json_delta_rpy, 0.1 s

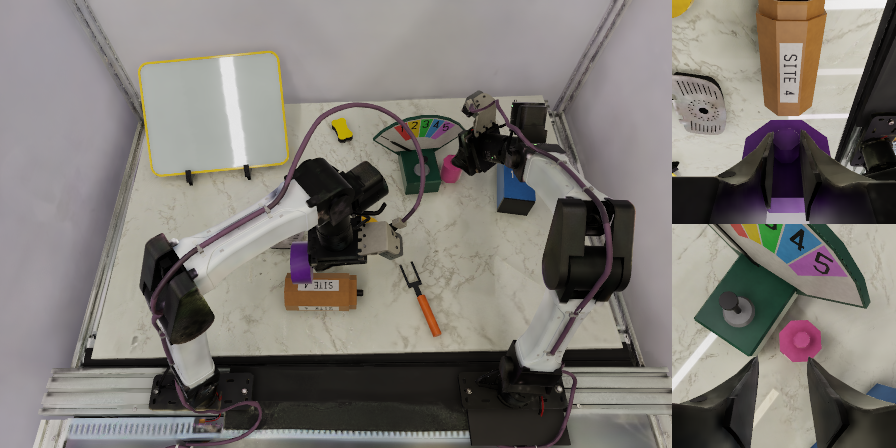R 487 -248 127, 65 51 -56, 63 -78 2, 38. L 203 59 181, 0 -9 -100, -100 -1 0, 20. Camera -165 11 963, 50 3 -87, 0 -100 -3

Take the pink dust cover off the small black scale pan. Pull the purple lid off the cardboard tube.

{"left": {"position": {"x": 2.4, "y": 13.9, "z": -3.5}, "rotation": {"roll": 0.1, "pitch": -0.1, "yaw": 0.2}, "grip": 0.00}}
